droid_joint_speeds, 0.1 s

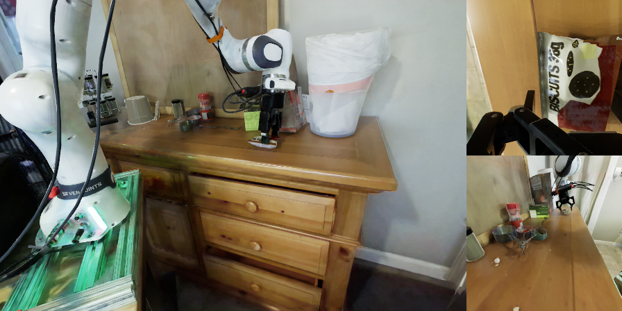R joints 5 25 5 -112 -13 122 70, 545 61 18, -21 -18 -96, 74 61 -28, 80. Camera 215 -591 352, 25 85 -46, 94 -33 -9

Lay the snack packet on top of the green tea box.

[-0.16, -0.22, 0.08, -0.44, 0.18, 0.63, -0.20, 0.09]
